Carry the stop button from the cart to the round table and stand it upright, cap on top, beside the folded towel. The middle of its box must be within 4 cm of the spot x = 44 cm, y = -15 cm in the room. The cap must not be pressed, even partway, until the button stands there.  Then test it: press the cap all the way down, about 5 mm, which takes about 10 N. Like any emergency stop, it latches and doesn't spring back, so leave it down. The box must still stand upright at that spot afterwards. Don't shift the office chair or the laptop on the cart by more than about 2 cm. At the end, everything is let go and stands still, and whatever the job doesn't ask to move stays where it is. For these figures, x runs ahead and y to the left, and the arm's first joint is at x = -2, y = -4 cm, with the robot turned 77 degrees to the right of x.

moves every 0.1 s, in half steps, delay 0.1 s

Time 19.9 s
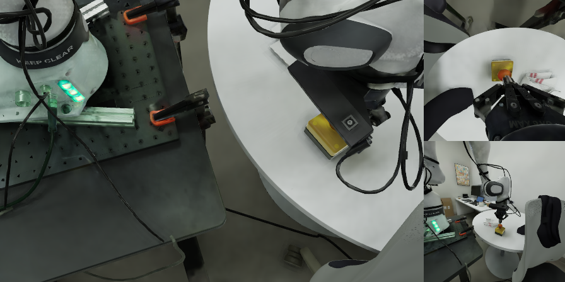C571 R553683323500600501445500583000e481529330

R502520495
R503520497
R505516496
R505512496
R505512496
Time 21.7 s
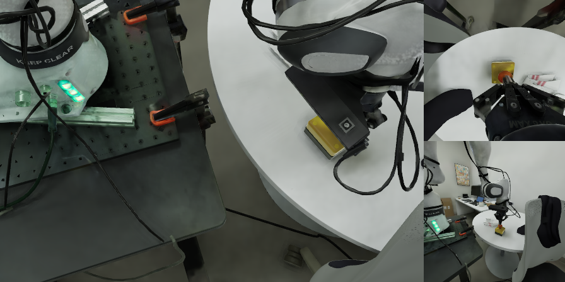C571 R553686323501600499444501583000e483530330

R503530497
R503528497
R503528497
R503528497
R503528497
R503528497
R503528497
R503528497
R503528497
R503528497
R503528497
R503528497
R503528497
R503496497
R503466497
R501424497502500504540
R499384498502500504540
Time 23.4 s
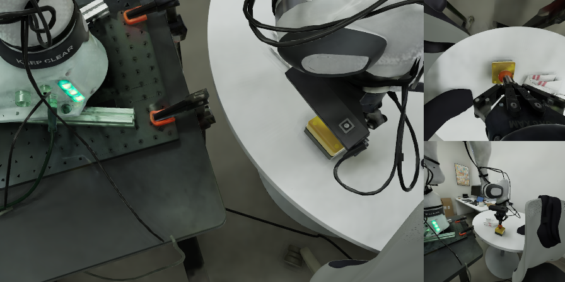C571 R553686323501600499444501583001e483530330

R495350498502500504540
R490332498499498503540
R483370501500498504540
R477416503500498504540
R474458505502498504540
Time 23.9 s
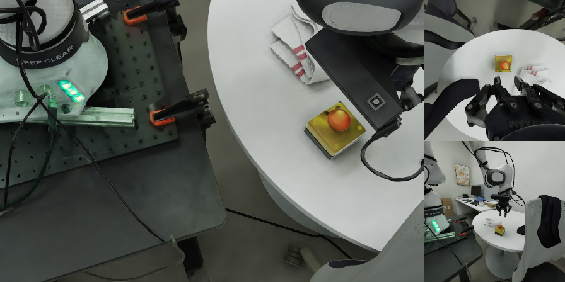C571 R557665322502600499445502583046e470522335

R472486505502498506537
R474494505502498506527
R477492503502498506518
R484488502502500504508
R490488502
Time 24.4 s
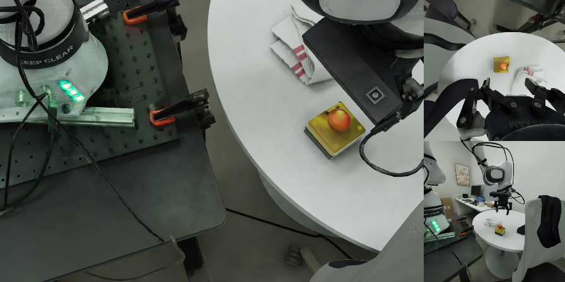C571 R554663322501600499444501583088e467521337

R494488500
R496494502
hold
hold
hold
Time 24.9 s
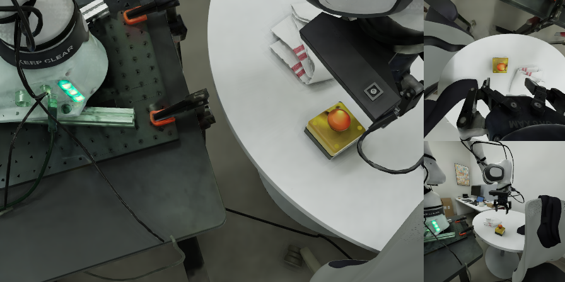C571 R553661323500600499444500583087e465520338

hold
R504502498
R504502498
R504502498
R504502498
R504502500
R504502500
R504502500
R504502500
R504502500
R504502500
R504502500
R504502500
R504502500
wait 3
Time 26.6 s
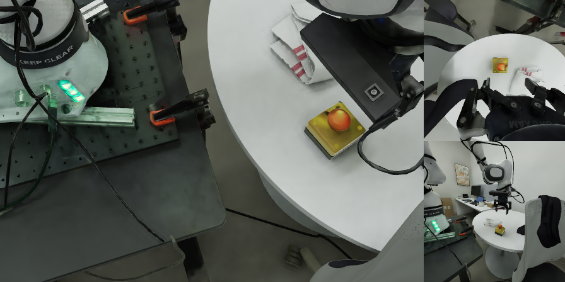C571 R553661323500600500444500583087e465520338

done
